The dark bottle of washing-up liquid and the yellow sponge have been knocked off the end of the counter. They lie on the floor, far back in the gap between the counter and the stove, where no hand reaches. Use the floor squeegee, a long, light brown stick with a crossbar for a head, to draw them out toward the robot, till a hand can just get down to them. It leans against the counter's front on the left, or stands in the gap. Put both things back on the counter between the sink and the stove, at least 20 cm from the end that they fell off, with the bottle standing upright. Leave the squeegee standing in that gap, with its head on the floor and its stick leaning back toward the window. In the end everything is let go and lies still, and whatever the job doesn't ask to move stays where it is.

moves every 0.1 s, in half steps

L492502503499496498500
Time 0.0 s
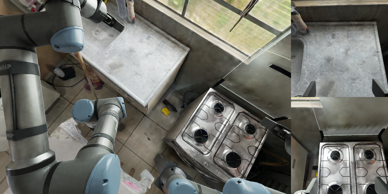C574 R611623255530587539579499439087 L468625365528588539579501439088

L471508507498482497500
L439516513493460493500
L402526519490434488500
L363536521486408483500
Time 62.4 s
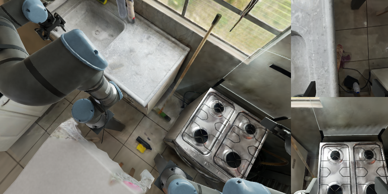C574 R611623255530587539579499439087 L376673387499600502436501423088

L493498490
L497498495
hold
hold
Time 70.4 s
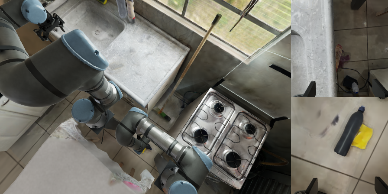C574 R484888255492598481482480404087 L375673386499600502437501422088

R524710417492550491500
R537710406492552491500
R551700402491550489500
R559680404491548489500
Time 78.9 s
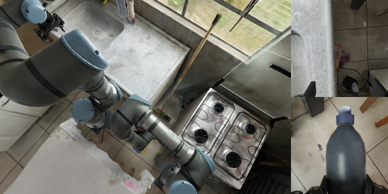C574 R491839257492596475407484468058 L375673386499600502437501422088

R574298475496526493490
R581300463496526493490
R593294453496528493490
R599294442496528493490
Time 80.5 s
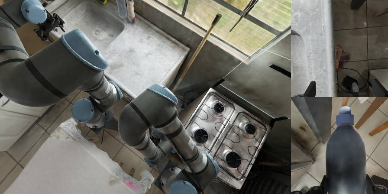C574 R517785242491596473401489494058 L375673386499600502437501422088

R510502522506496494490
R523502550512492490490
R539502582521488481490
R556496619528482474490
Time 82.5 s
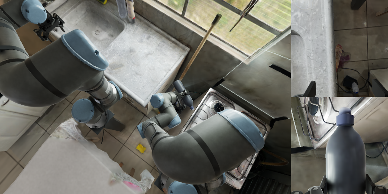C574 R571730318569566530441575471058 L375673386499600502437501422088

R601288570509492444490
R596292562505494446490
R580316548505496453490
R558360534503498465490
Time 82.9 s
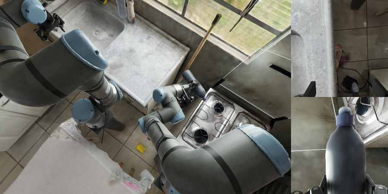C574 R582706326581549534459587472058 L375673386499600502437501422088

R538406521502498477490
R520444513501500487490
R510470508500500493490
R503484505
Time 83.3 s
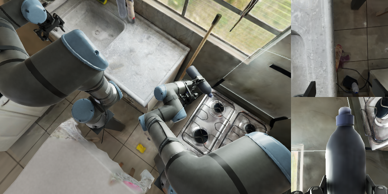C574 R586698327584542534466590472058 L375673386499600502437501422088

R502492503
R501494504
R499496503
hold
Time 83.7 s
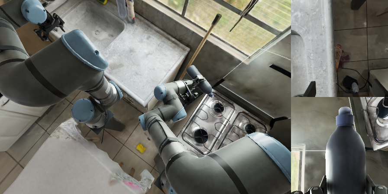C574 R586697328584542534467590472058 L375673386499600502437501422088

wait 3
R501500502
R503492508498500494490
R507482514496498486490
R509466525493498476490
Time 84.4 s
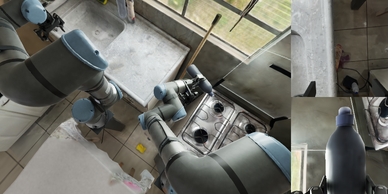C574 R586696329585540534469591472058 L375673386499600502437501422088

R511450536491498465490
R510434551489496454490
R505418566486494447490
R497402583483490437490
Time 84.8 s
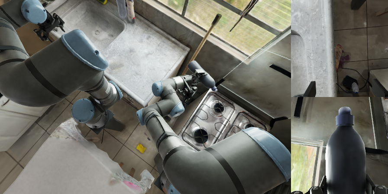C574 R587688334590526534485593468058 L375673386499600502437501422088

R485390601481486431490
R470380618478482423490
R450376636478476419490
R428374653476470416490
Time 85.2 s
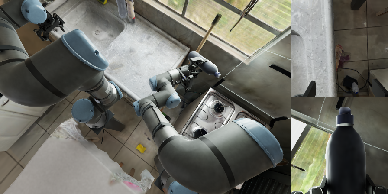C574 R584674347592501539516590460058 L375673386499600502437501422088

R405380668473464412490
R381390683471458412490
R357406694469450413490
R335426700466446415490
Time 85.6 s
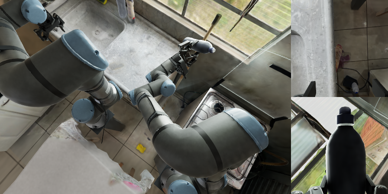C574 R571659369579474555554572457058 L375673386499600502437501422088

R367454654473456437490
R351472653472454439490
R340492650472450442490
R319508658468442440490
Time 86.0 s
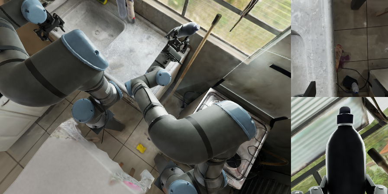C574 R553654388557463573579549463058 L375673386499600502437501422088

R300528658463436440490
R292548649460432443490
R291566630459432448490
R300580610459434453490
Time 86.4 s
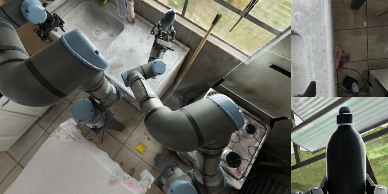C574 R529658407526465590596523481058 L375673386499600502437501422088

R311590588459436460490
R327592568462440465490
R345592549464446471490
R366584533467452476490
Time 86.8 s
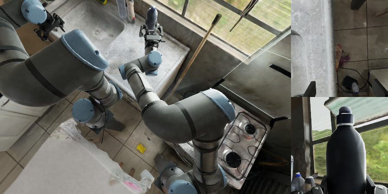C574 R507668416497478598600506504058 L375673386499600502437501422088

R389576520471460481490
R414562511477468487490
R439546506482476490490
R462532504489484495490
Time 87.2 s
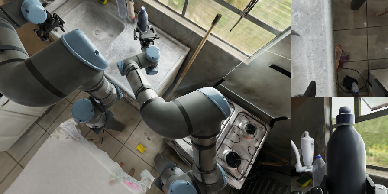C574 R496675418482489598598501518058 L375673386499600502437501422088

R479520502493492497490
R491512501
R496508501
R498506501
